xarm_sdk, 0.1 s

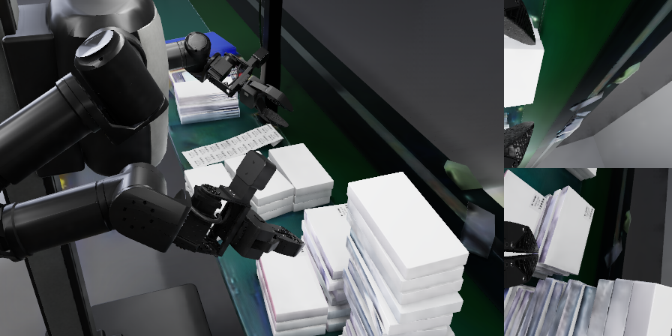R 266 -338 236, 77 21 -60, 26 -97 0, 0. L 473 228 151, 63 -67 -39, -9 -56 82, 92. Camera -41 -1039 926, 25 79 -57, 95 -30 0
right.set_servo_cartesian([266.4, -338.2, 235.5, -179.9, -53.3, 14.9])
right.set_gripper_position(0)
left.set_servo_cartesian([473.2, 227.6, 151.0, 115.5, -24.3, 31.8])
left.set_gripper_position(850)

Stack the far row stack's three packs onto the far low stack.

right.set_servo_cartesian([266.3, -338.1, 235.5, -179.9, -53.3, 14.9])
left.set_servo_cartesian([467.8, 221.4, 129.6, 119.3, -17.8, 29.9])
